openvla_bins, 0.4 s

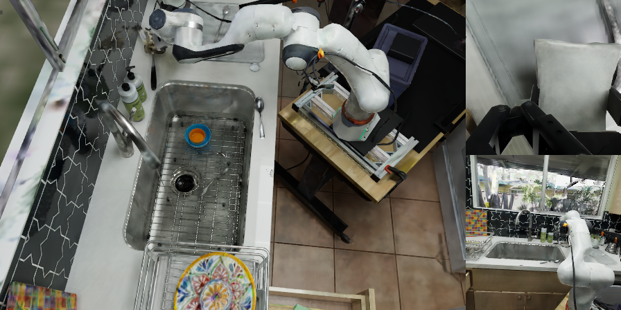R -182 -464 1584, 21 -2 98, 89 42 -19, 68. Camera 1492, 0 -46 -89

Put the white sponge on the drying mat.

128 126 139 128 128 128 81
